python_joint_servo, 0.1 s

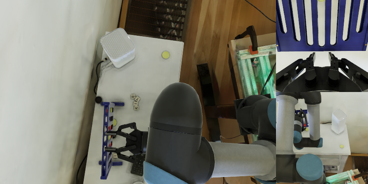R joints -198 -31 133 -282 -84 180, 551 -14 260, 98 -21 1, 21 98 0, 40. Camera 440 -107 1088, -1 -6 -100, -98 18 0
arm.servo_j([-3.461, -0.549, 2.325, -4.930, -1.468, 3.144])
arm.gripper.move(0.040)

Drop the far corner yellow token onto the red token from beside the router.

arm.servo_j([-3.496, -0.631, 2.430, -4.875, -1.433, 3.131])
